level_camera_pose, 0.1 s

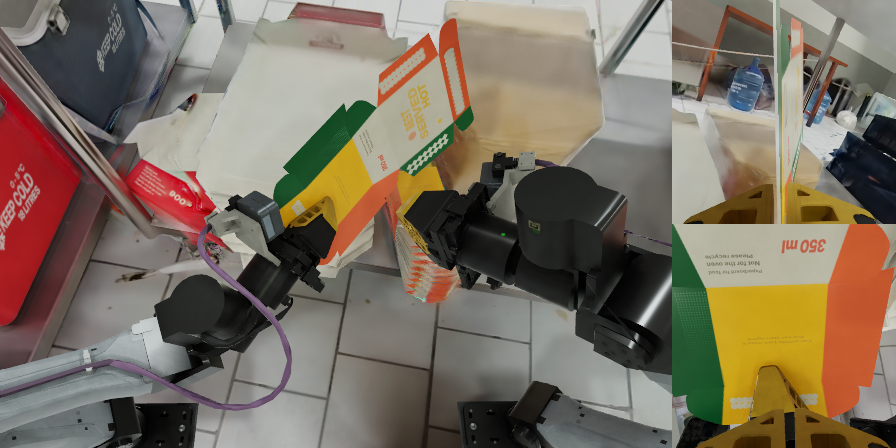R 78 467 236, -69 45 57, 37 89 -25, 0. L -19 497 263, 57 -17 80, 70 -40 -59, 2. Camera 875, 0 90 43, 100 0 0
R520617309431545557537589475000 L495624316557483580570460441002

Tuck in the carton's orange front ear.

R519615309430542558535591477000 L494625316557484581571461442000
